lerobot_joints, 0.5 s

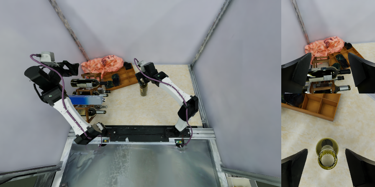R joints 38 99 96 -38 2 0, 386 -24 247, 61 43 -66, 58 -81 1, 87. L joints 41 67 95 -27 46 -1, 311 409 506, 100 -9 0, -9 -100 1, 86. Camera -140 -20 973, 47 2 -88, 1 -100 -2
{"right_j1.pos": 37.5, "right_j2.pos": 99.2, "right_j3.pos": 96.4, "right_j4.pos": -38.0, "right_j5.pos": 2.0, "right_j6.pos": -0.4, "right_grip.pos": 99, "left_j1.pos": 41.2, "left_j2.pos": 67.0, "left_j3.pos": 94.7, "left_j4.pos": -27.1, "left_j5.pos": 46.3, "left_j6.pos": -0.9, "left_grip.pos": 99}

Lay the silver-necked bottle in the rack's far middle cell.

{"right_j1.pos": 37.2, "right_j2.pos": 99.2, "right_j3.pos": 94.8, "right_j4.pos": -36.1, "right_j5.pos": 1.1, "right_j6.pos": -0.5, "right_grip.pos": 54, "left_j1.pos": 41.2, "left_j2.pos": 67.0, "left_j3.pos": 94.7, "left_j4.pos": -27.1, "left_j5.pos": 46.3, "left_j6.pos": -0.9, "left_grip.pos": 100}
